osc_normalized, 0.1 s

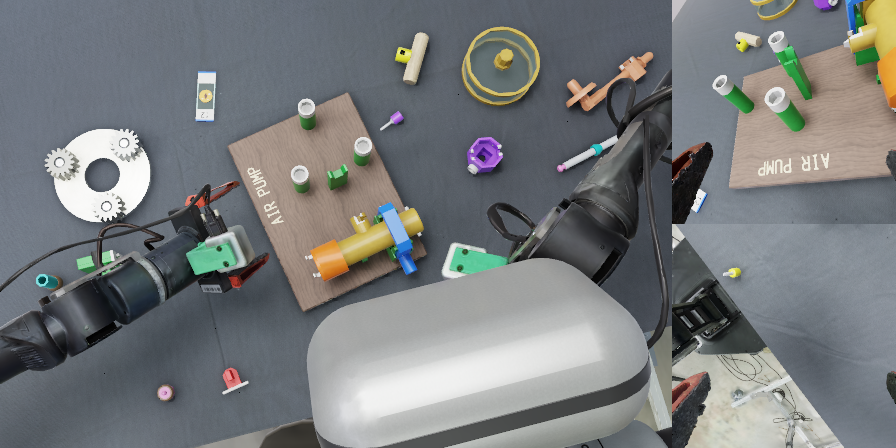R 170 -134 173, -11 9 -99, 80 -58 -14, 91. L 352 143 133, 34 -77 -54, -91 -12 -40, 91. Camera 166 75 1037, 17 -5 -98, -26 -96 0

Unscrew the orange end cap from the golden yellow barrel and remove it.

[0.000, 0.000, 0.000, 0.000, 0.000, 0.000, -1.00, 0.017, -0.022, -0.013, -0.029, -0.089, -0.048, -1.00]
